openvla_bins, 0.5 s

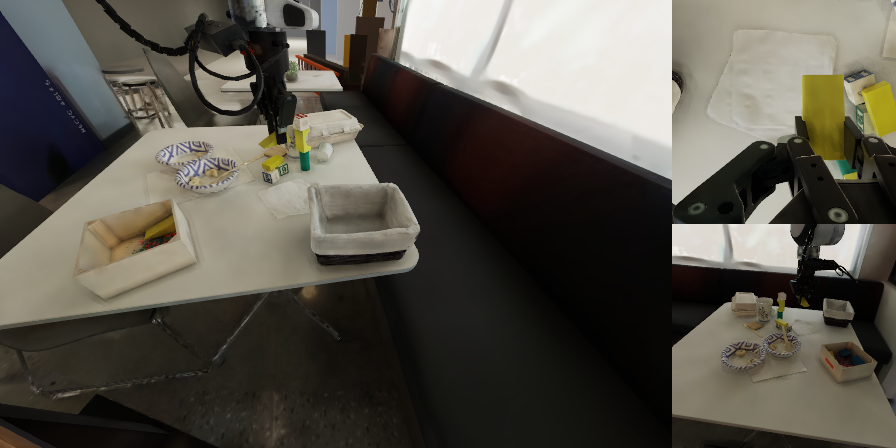R -125 -189 457, -5 72 69, -64 -55 53, 29. Camera 329, 3 -72 -69

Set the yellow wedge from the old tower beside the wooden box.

115 172 114 128 124 124 1
